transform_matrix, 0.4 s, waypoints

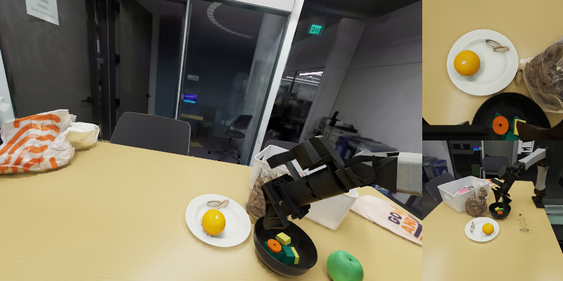R 356 254 133, 50 36 -79, 58 -81 0, 74. Camera 16 508 451, 94 -12 -33, -7 -98 17
matrix: 0.642 0.584 0.497 0.356 0.463 -0.812 0.356 0.254 0.611 0.002 -0.792 0.133; gripper: 0.074

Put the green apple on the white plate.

matrix: 0.678 0.429 0.597 0.282 0.323 -0.903 0.282 0.111 0.660 0.002 -0.751 0.136
